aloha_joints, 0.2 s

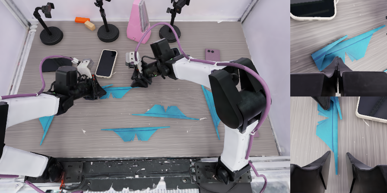R joints 29 121 76 -6 -50 -44, 358 30 50, -4 86 -51, 100 5 0, 31. L joints -13 94 32 18 20 -17, 323 161 22, 57 -49 -66, -23 -87 45, 0. Camera 15 -13 709, 38 -1 -92, 0 -100 1
[-0.233, 1.642, 0.555, 0.316, 0.351, -0.304, 0.00, 0.510, 2.116, 1.326, -0.113, -0.866, -0.772, 0.36]

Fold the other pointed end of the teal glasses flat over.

[-0.229, 1.649, 0.552, 0.292, 0.348, -0.295, 0.00, 0.527, 2.157, 1.319, -0.102, -0.816, -0.801, 0.38]
